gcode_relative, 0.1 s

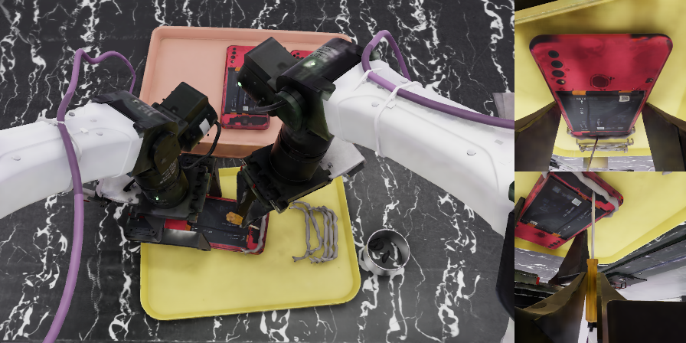R 230 4 100, -16 24 -96, -83 -55 0, 10. L 254 70 17, -4 -9 -100, 99 -14 -2, 81. Camera -6 -7 710, 44 0 -90, 1 -100 0

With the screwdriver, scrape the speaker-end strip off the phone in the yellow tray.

T1 G91 G1 X0.0 Y0.0 Z0.0 A0.0 B0.0 C0.0 S0.0
T2 G91 G1 X0.0 Y0.0 Z0.0 A0.0 B0.0 C0.0 S62.2
